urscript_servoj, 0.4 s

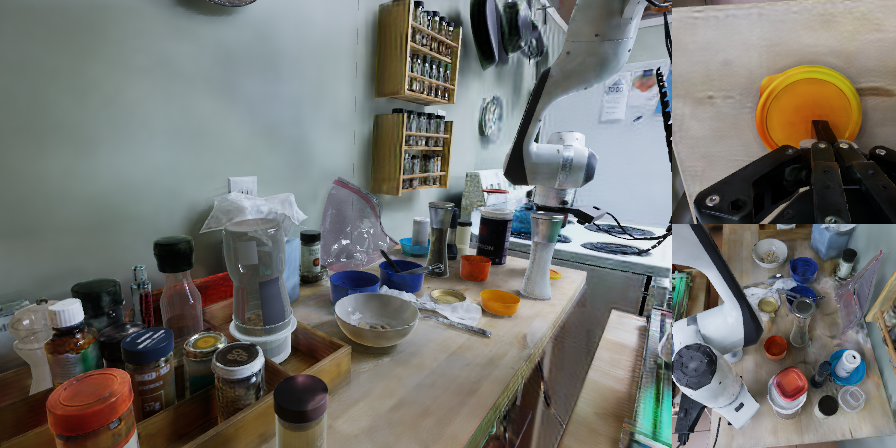R joints 1 15 -39 -150 38 161 -69, 308 -293 19, 4 0 -100, 7 100 1, 0. Camera 97 734 314, 67 -71 -21, -73 -69 2
servoj([0.0248, 0.2678, -0.6753, -2.6230, 0.6598, 2.8103, -1.2023])
rq_move(255)

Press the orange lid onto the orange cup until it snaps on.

servoj([0.0608, 0.2650, -0.7305, -2.6221, 0.5647, 2.7768, -1.1417])
rq_move(102)
